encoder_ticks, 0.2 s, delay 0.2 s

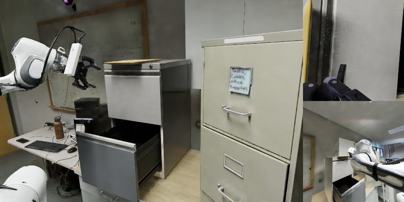R joints 137 66 -130 -130 32 140 -85, 488 191 627, 85 -25 -46, -49 -5 -87, 87. Camera -174 -560 735, 81 54 -23, 55 -83 -5
3604,2801,572,569,2410,3644,1077,87

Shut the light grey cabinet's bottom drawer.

3603,2905,604,550,2365,3534,1149,88
